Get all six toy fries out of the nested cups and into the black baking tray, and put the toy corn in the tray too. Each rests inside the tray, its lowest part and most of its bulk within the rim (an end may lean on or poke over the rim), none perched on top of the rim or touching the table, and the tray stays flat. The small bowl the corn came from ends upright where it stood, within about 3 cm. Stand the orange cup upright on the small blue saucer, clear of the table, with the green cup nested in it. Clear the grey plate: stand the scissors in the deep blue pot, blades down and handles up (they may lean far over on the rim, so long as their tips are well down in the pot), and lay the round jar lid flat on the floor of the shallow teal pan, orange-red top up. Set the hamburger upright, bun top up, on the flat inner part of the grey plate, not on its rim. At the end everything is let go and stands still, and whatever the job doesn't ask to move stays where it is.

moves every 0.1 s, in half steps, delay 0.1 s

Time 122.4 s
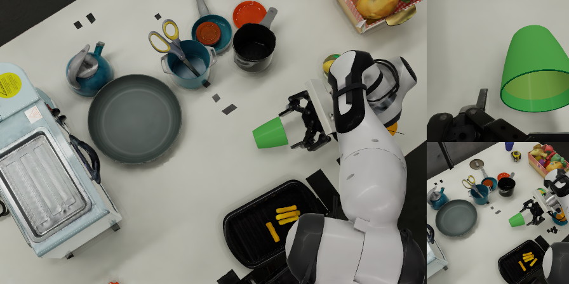C577 R548809329431569476469502595088e560701249

R487516502
R494512501
R496510502
R496508502
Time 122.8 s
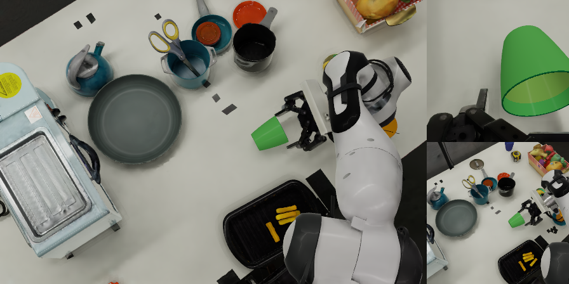C577 R546810330431569476469502595088e559701249

R496506500
hold
hold
R501494497
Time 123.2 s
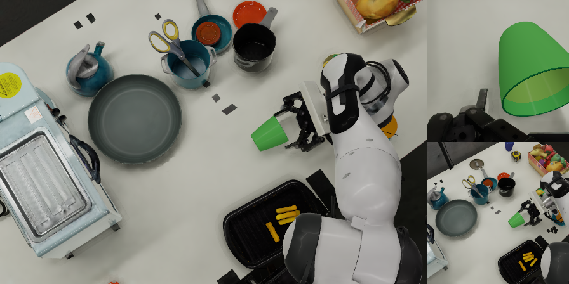C577 R546812330431569478470501595088e559701249

R503492496
R501492497
R499494498
R499496498
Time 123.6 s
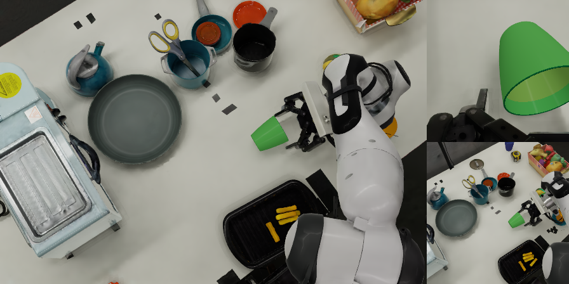C577 R546812330431569478471500596088e559701249

hold
hold
hold
hold
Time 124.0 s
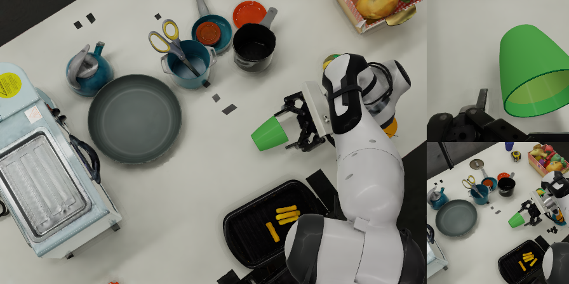C577 R546811330431569478471500596088e559700249

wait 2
R505494506500488500500
R508486512501478497500
R508482516499464498500
R508486521497456499500
R505502520497466499500
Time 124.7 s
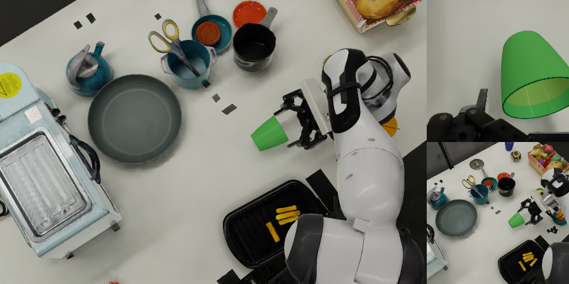C577 R546807330433569473462499592088e559702249

R505522515497478499500
R500534504496486497500
R498536496496490497500
R495530494496492497500
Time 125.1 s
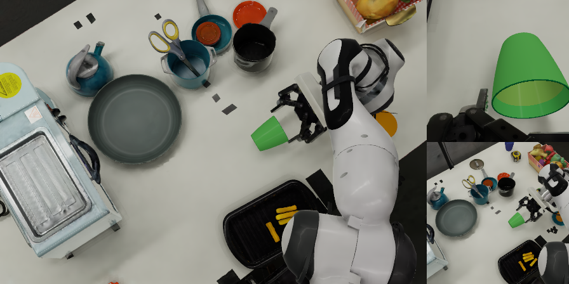C577 R545808332435569467453498589088e559708251

R495526494496494497500
R498520496498494496500
R502518499498496496500
R504516498
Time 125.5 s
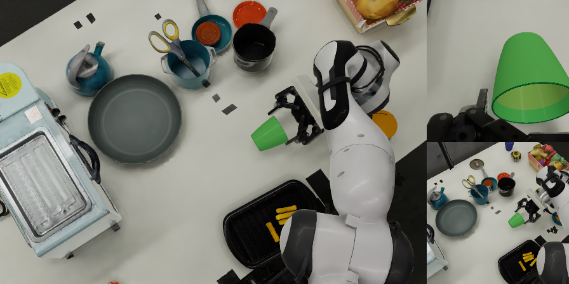C577 R544810331436568466452499588088e559709252

R504516500
R504516500
R504514500
R504514500
R504510503
R503506505
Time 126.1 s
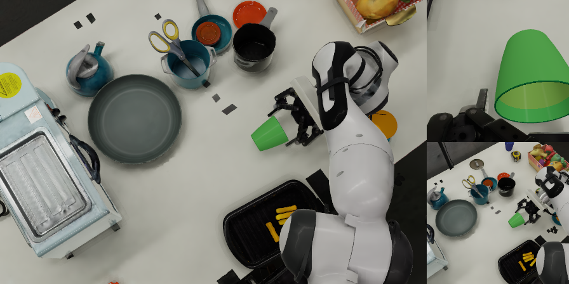C577 R544811330437569465452500587088e559709252

R503502505
R503498505
hold
hold
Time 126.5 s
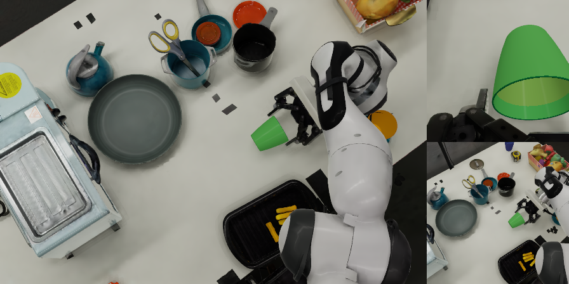C577 R544812331437570465451500587088e558711253

hold
R498498496
R499498494
R498498496
R498498496
R498498496
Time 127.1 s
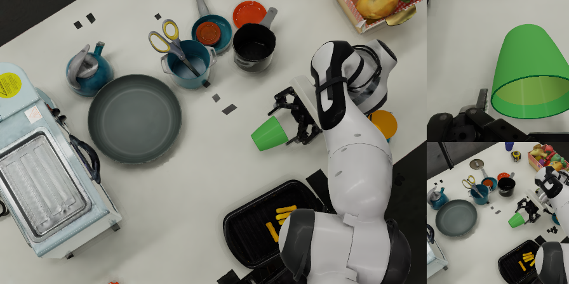C577 R544812331437570465451500587088e558711253

hold
hold
hold
R502498499500500500460
R502498499500500500460
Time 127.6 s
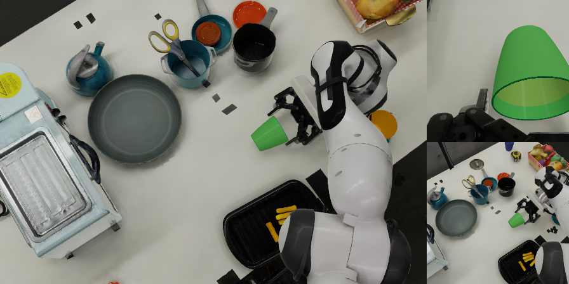C577 R544812331437569465451500587086e558711253

R502498499500500500460
R502498499500500500460
R502498499500500500460
R503496501500500500460
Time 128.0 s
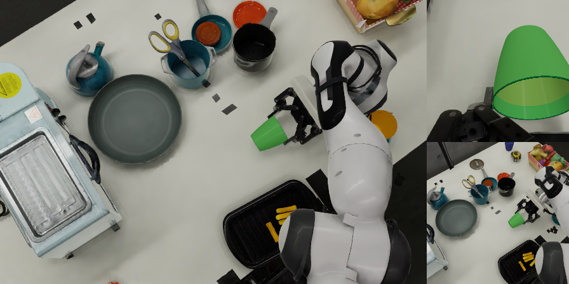C577 R544812331437569464451500587077e558711253

R502476499
R502454499
R525414501508498489490
R547380502518498478490
R583368498531496463490
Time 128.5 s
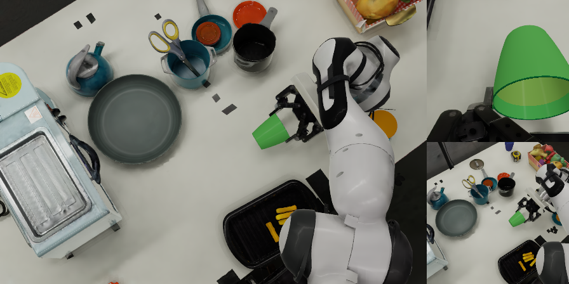C577 R546806332439571465450500587077e558707251

R607372493540496450490
R620384483548492442490
R620396474550490438490
R617408466550486438490
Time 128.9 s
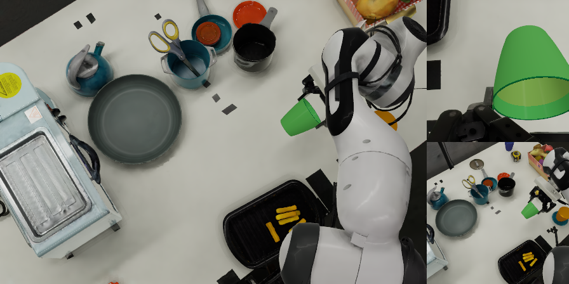C577 R564788337460590480449496586077e555688243

R615418463549486439490
R615436463546484438490
R616450465546484438490
R615472467545484436490
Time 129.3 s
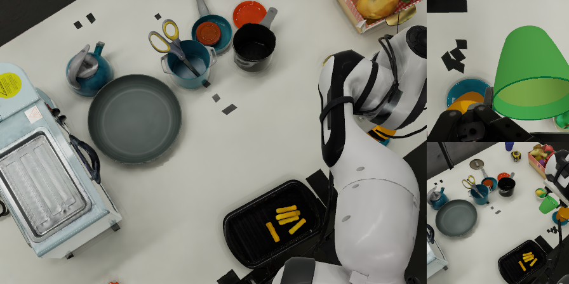C577 R585775338494600502443495582077e549671230

R613488468543484437490
R597506471540486444490
R583516474536488450490
R554518479527490463490
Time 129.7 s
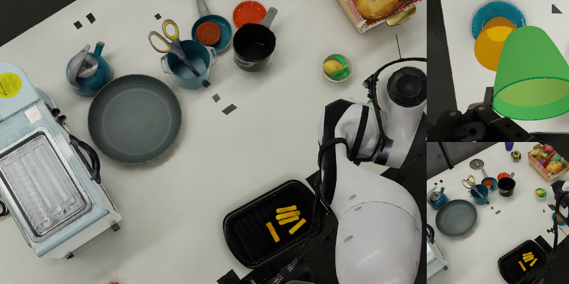C577 R606772337527593524437499578077e547664223

R534514484520492473490
R514508491515494484490
R501504497509496491490
R495502498505496497490
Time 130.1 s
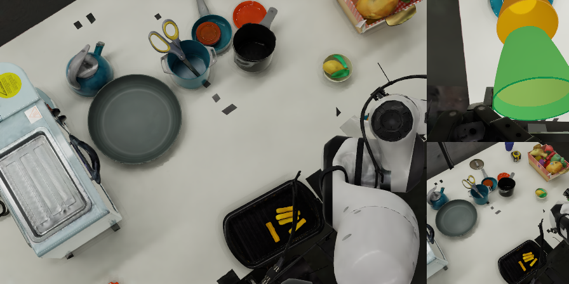C577 R614774334539586533435501576077e545664223

R493500499
R493500499
R493500499
R494502496
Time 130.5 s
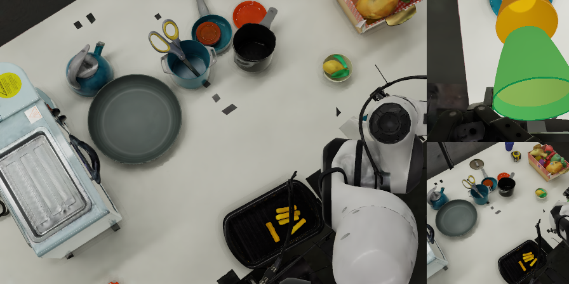C577 R613774335540585534435500576077e545664223

R496502495
R496500495
R498498496
R499496498
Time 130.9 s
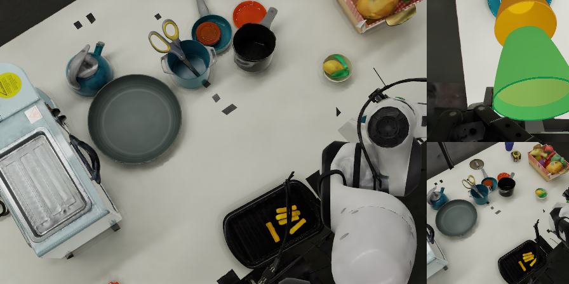C577 R613775334540585535434500575077e544664223

R499496498
R499496498
R499496498
R499496498
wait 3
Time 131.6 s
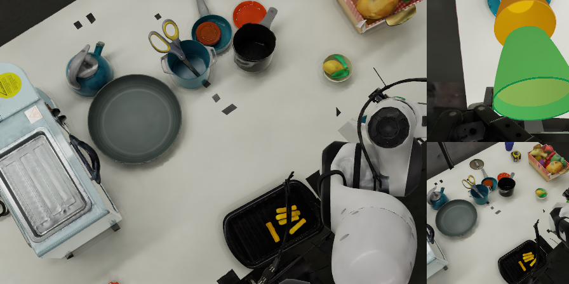C577 R613774334540585535434500575077e544664222

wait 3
R500520500
R500538500
R500564500
R501584506
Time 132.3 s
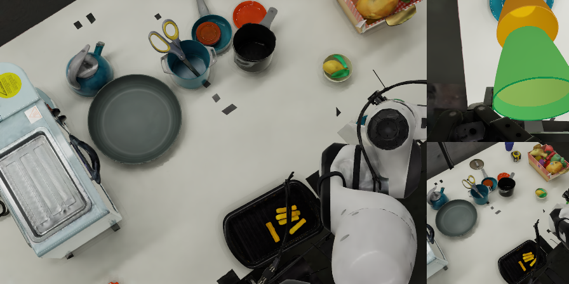C577 R612776333539585535434500575077e544664223

R503588512
R505582515
R506568517504504500490
R508558516504504500490
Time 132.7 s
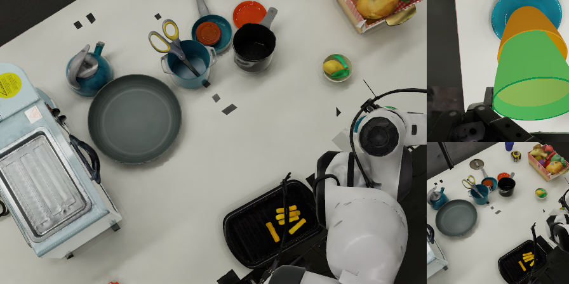C577 R611787332539586534432502573077e544668228

R509548518504506500490
R509542518505506502490
R509532520505506502490
R509522520505506502490
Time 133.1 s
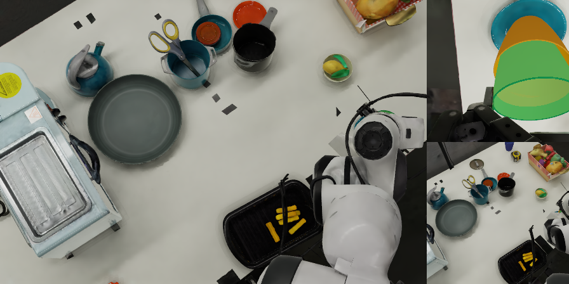C577 R611793332539586534432502573077e544671231

R509516520505506502490
R510514522507506501490
R510512522507506501490
R509514520505506502490
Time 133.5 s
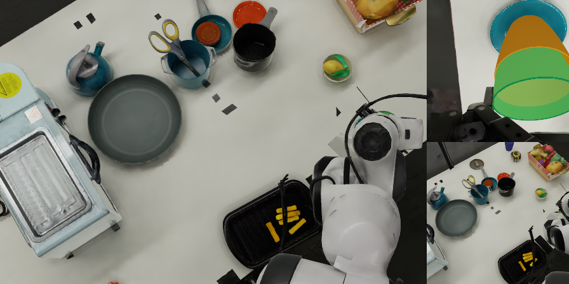C577 R611793332539585534432502574077e544671232

R509512518
R507510514
R503506512
R501502506
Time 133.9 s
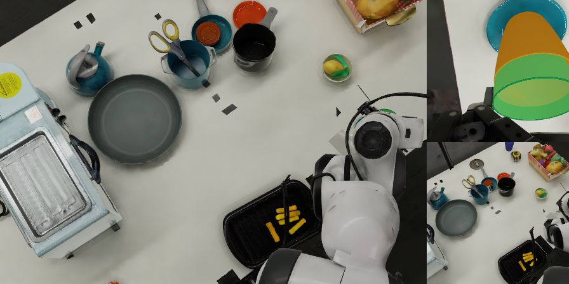C577 R612795334540585535434500575077e544673233

hold
R497496499
R498496496
R498496496
